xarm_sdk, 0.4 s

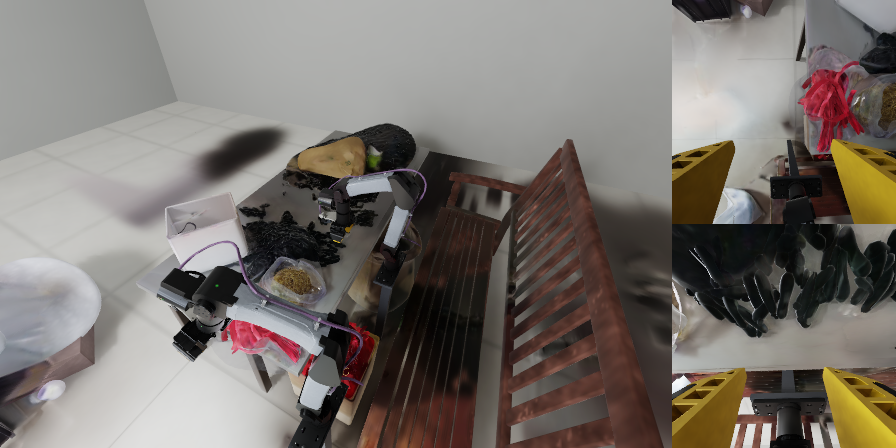R 229 -307 109, -2 0 -100, -3 -100 0, 72. L 274 351 309, 44 -2 -90, -3 -100 1, 93. Camera -168 540 950, 35 -68 -64, -89 -45 0
right.set_servo_cartesian([228.8, -307.1, 109.1, 179.8, 0.9, -1.7])
right.set_gripper_position(661)
left.set_servo_cartesian([274.2, 350.6, 309.0, 179.6, -26.0, -1.5])
left.set_gripper_position(850)

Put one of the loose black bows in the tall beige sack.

right.set_servo_cartesian([273.1, -433.4, 98.3, 179.8, 0.6, -24.0])
right.set_gripper_position(748)
left.set_servo_cartesian([274.1, 350.5, 309.1, 179.5, -26.0, -1.5])
